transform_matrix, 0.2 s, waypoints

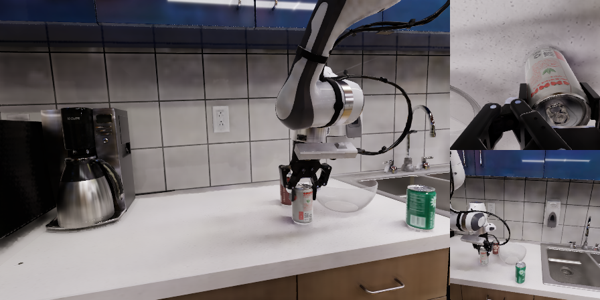R 593 18 74, 17 -1 -98, 10 99 1, 58. Camera 9 337 287, 98 -17 -11, -18 -98 -5
matrix: -0.980 0.101 0.174 0.593 0.101 0.995 -0.007 0.018 -0.174 0.011 -0.985 0.074; gripper: 0.058

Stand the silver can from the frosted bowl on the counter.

matrix: -0.979 0.101 0.175 0.596 0.100 0.995 -0.014 0.016 -0.175 0.004 -0.985 0.074; gripper: 0.018
